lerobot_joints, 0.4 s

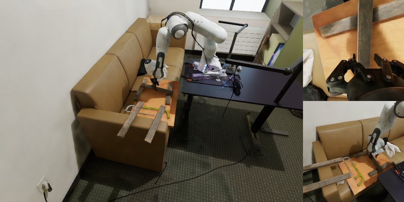R joints 29 64 -12 -114 16 161 13, 434 66 111, -23 -19 -96, 12 97 -22, 62. Camera 151 1418 1197, 18 -71 -68, -97 -25 0
{"j1.pos": 28.7, "j2.pos": 63.8, "j3.pos": -12.0, "j4.pos": -114.0, "j5.pos": 15.9, "j6.pos": 160.7, "j7.pos": 12.8, "grip.pos": 70}

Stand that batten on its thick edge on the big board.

{"j1.pos": 50.2, "j2.pos": 72.8, "j3.pos": -25.1, "j4.pos": -100.8, "j5.pos": 10.8, "j6.pos": 138.2, "j7.pos": 34.4, "grip.pos": 69}
